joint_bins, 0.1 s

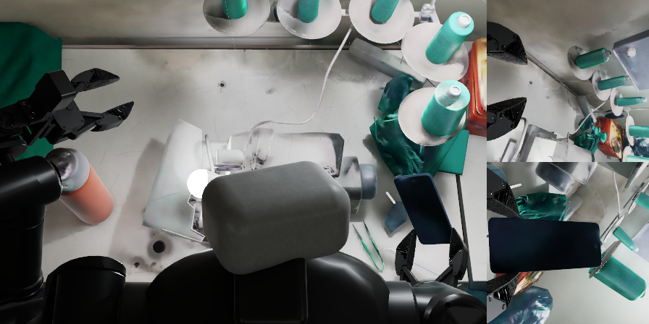R joints 69 -18 -2 -121 24 -17 -37, 207 -334 157, 96 -23 -13, -11 -78 61, 74. L joints 0 30 21 -142 -13 56 -87, 417 241 336, 52 -64 -56, -84 -51 -20, 45. Camera -82 31 1441, 32 0 -95, -1 -100 0

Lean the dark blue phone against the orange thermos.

126 124 128 128 146 131 117 153 132 126 124 119 129 124 130 124
